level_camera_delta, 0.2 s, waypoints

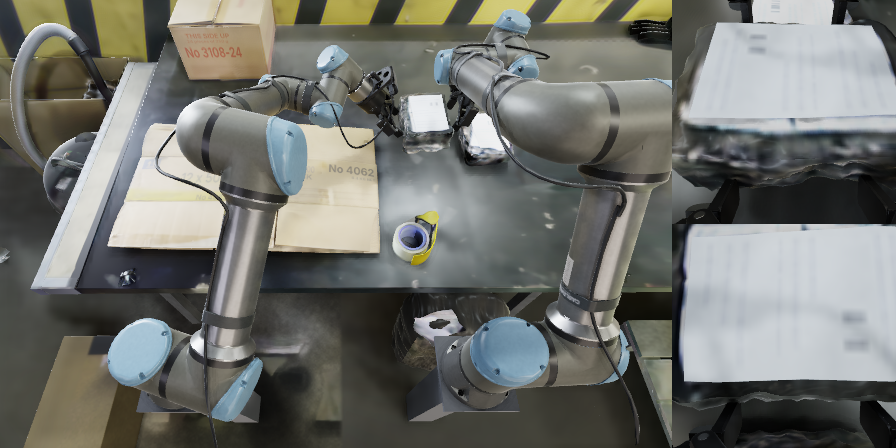R 334 838 867, -27 96 -1, -3 0 100, 88. L 182 851 862, 67 74 2, 3 -1 -100, 88. Camera 940, -1 86 52, 100 1 0

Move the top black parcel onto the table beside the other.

R480510499500500501499 L486503500501501499500
